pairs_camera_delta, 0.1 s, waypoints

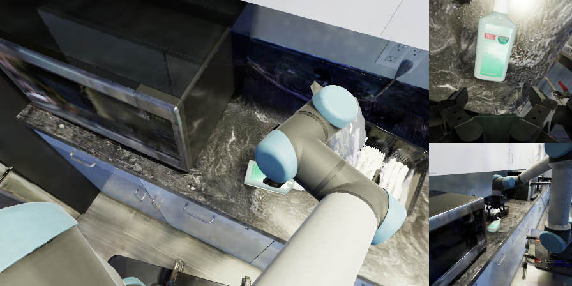R 138 58 717, -24 42 87, -9 89 -45, 85. Camera 984, 0 -49 -87

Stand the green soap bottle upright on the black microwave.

position x=+26 y=+19 z=+62 rotation rx=-1.5 ry=+1.6 rz=+11.6
